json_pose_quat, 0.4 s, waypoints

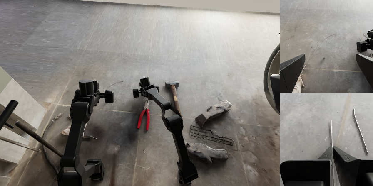R 572 -9 14, 63 14 -76, 22 -98 0, 0. L 357 241 288, 78 0 -62, -1 -100 -1, 85. Camera -119 5 973, 57 2 -82, 3 -100 0
{"right": {"position": [0.572, -0.009, 0.014], "rotation": [0.036, -0.933, -0.105, -0.343], "gripper": 0.000}, "left": {"position": [0.357, 0.241, 0.288], "rotation": [0.003, -0.900, 0.007, -0.436], "gripper": 0.085}}

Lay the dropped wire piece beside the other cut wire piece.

{"right": {"position": [0.575, -0.013, 0.026], "rotation": [0.035, -0.934, -0.109, -0.337]}}
